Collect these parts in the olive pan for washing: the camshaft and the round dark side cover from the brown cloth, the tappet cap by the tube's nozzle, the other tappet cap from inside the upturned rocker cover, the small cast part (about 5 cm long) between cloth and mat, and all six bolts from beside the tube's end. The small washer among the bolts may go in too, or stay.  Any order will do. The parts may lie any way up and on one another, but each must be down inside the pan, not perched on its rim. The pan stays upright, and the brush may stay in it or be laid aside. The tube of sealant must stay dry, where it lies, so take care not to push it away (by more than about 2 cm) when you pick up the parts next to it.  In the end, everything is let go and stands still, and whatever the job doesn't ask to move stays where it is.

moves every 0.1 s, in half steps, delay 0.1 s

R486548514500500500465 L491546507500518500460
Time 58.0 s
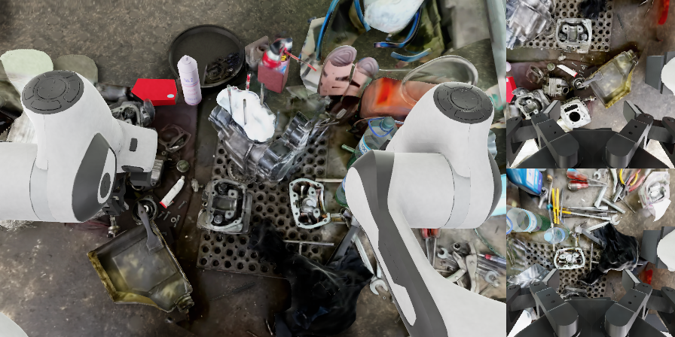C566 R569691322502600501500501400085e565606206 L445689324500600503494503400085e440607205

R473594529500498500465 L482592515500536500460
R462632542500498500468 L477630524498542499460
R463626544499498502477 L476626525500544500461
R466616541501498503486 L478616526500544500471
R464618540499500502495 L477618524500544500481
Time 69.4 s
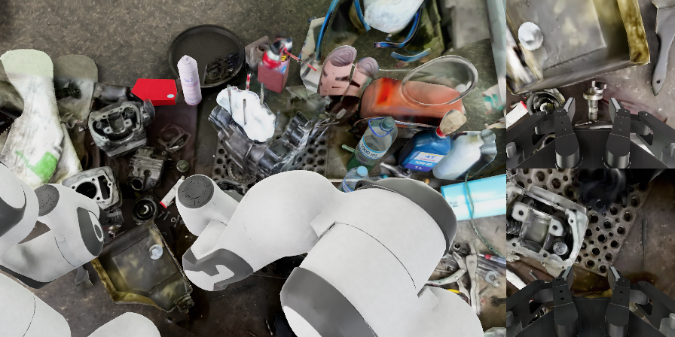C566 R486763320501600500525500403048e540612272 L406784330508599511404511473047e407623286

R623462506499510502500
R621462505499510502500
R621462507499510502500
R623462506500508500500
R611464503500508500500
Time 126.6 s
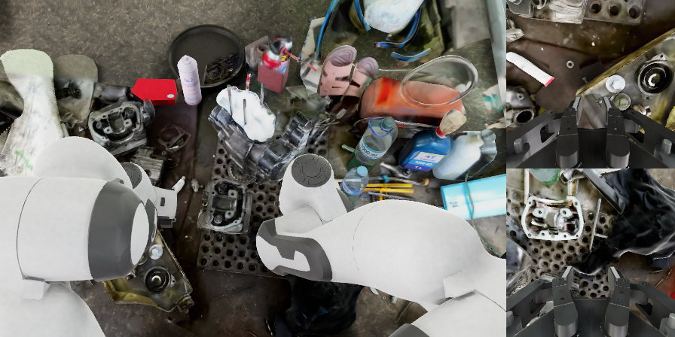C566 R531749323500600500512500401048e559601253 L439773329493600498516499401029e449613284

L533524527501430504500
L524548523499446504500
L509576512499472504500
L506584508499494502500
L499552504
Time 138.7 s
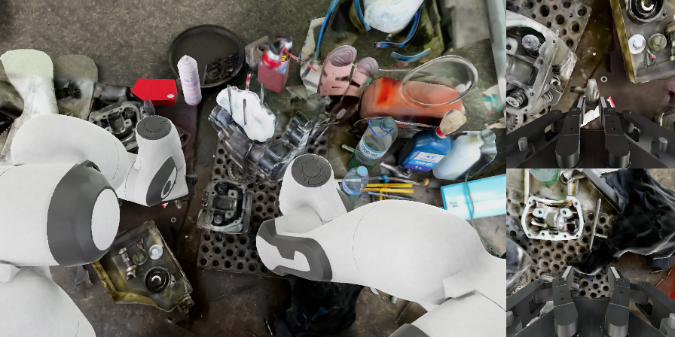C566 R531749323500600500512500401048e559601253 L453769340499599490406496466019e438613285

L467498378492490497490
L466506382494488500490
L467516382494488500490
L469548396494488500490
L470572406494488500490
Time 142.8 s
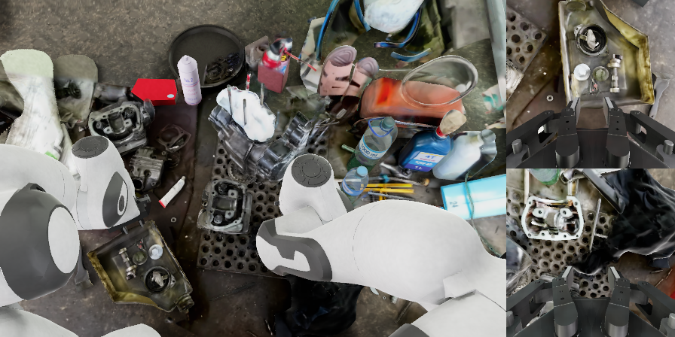C566 R531749323500600500512500401048e559601253 L429765324503598479413493452033e431607274

done
